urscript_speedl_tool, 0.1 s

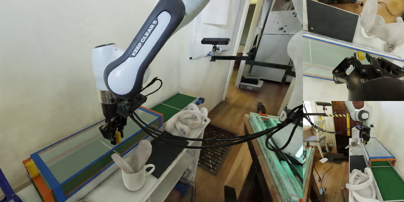R -134 378 469, 1 100 0, -41 1 -91, 44. Camera 514, 0 42 91, 100 0 0

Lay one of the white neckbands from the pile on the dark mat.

speedl(in_tool([0.000, 0.000, 0.000, 0.00, 0.00, 0.00]), a=5)
rq_move(128)
